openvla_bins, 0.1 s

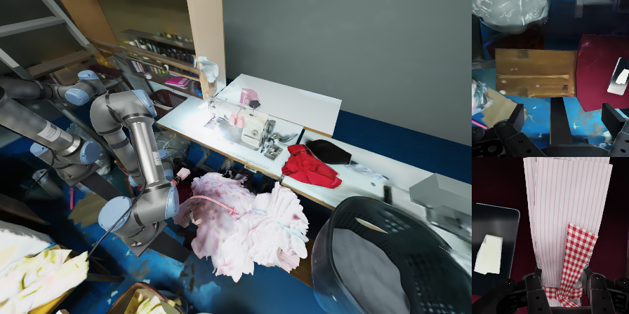R -438 177 1202, -1 62 78, 86 40 -31, 42. L -765 -228 1082, -1 62 79, 88 38 -29, 87. Camera 855, 1 -62 -79

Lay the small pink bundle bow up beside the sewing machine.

129 116 114 128 126 126 6 128 128 128 128 128 128 255
